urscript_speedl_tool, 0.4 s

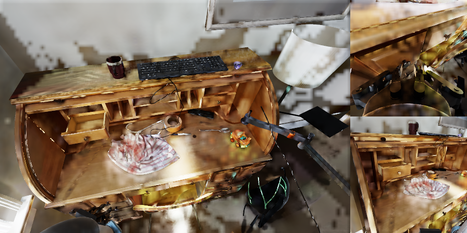R -383 986 219, 28 65 71, 93 0 -36, 36. Camera 1054, 0 74 67, 100 1 0

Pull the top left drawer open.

speedl(in_tool([-0.027, 0.031, -0.035, -0.01, -0.05, -0.01]), a=5)
rq_move(148)
